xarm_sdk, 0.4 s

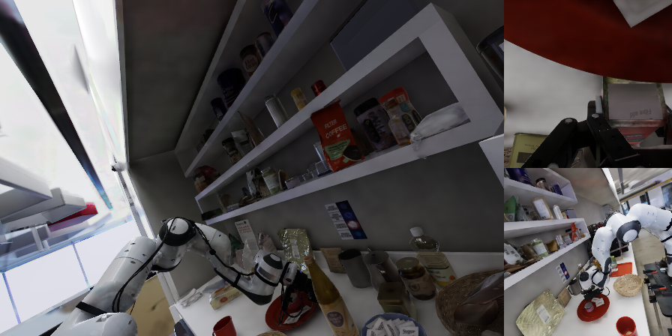R 706 28 24, 39 -53 -76, 81 59 0, 45. Camera 141 -663 557, 58 81 10, 76 -49 -43
arm.set_servo_cartesian([705.5, 28.3, 23.8, -179.8, 40.9, 126.4])
arm.set_gripper_position(433)

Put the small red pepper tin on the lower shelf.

arm.set_servo_cartesian([701.6, 32.2, 55.3, -179.8, 40.9, 126.6])
arm.set_gripper_position(54)
